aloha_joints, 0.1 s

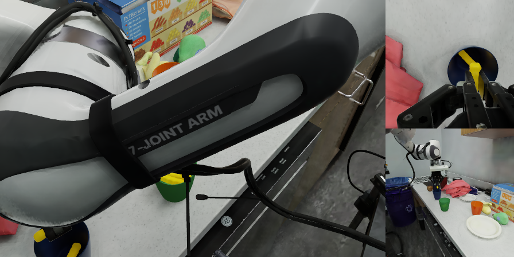R joints 19 30 8 -87 -4 116 -36, 623 309 116, 0 0 -100, -90 43 0, 11. Camera 338 438 612, 31 -57 -76, -88 -48 0
[0.340, 0.515, 0.148, -1.517, -0.075, 2.032, -0.626, 0.13]

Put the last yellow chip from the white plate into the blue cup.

[0.341, 0.517, 0.149, -1.559, -0.075, 2.076, -0.625, 0.00]
